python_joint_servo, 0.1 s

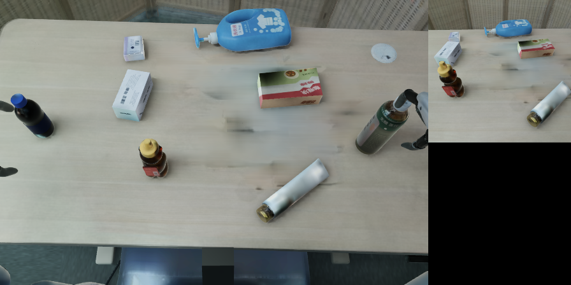R joints 17 -58 6 -105 -72 68 -23, 377 -359 213, 20 54 -82, 94 14 31, 71, tips -46 78 125, -60 139 133, -60 81 85, -71 68 75, -75 71 47. L joints -1 -57 -2 -106 89 89 7, 285 391 256, 43 -38 -82, 90 14 41, 99, tips -9 65 137, 0 155 137, 8 93 80, 28 73 79, 49 83 86. Camera 11 7 834, 45 2 -89, 4 -100 0
right.servo_j([0.304, -1.008, 0.103, -1.835, -1.265, 1.183, -0.405])
right.gripper.move(0.071)
right.move_thumb(-0.046, 0.078, 0.125)
right.move_index(-0.060, 0.139, 0.133)
right.move_middle(-0.060, 0.081, 0.085)
right.move_ring(-0.071, 0.068, 0.075)
right.move_little(-0.075, 0.071, 0.047)
left.servo_j([-0.018, -0.996, -0.027, -1.848, 1.546, 1.552, 0.116])
left.gripper.move(0.099)
left.move_thumb(-0.009, 0.065, 0.137)
left.move_index(0.000, 0.155, 0.137)
left.move_middle(0.008, 0.093, 0.080)
left.move_ring(0.028, 0.073, 0.079)
left.move_little(0.049, 0.083, 0.086)

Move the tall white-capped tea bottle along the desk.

right.servo_j([0.471, -0.859, 0.139, -1.876, -1.100, 0.997, -0.459])
